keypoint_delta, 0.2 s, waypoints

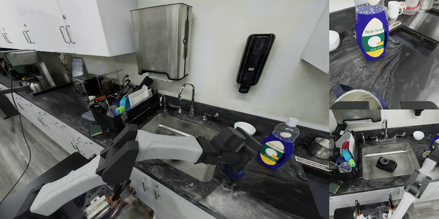R 298 473 311, 85 49 20, 24 -1 -97, 7. Camera 721, -1 52 85, 100 3 0

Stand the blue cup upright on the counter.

R497529500494513490490513504
